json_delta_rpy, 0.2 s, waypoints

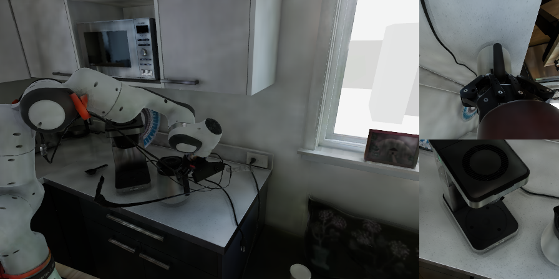R 510 -255 152, 24 54 -81, -90 43 1, 28. Camera -311 -723 696, 86 35 -37, 37 -93 -2

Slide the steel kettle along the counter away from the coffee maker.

{"arm": {"position": {"x": 9.7, "y": -46.6, "z": 19.8}, "rotation": {"roll": 1.1, "pitch": -1.4, "yaw": 1.0}, "grip": 0.00}}
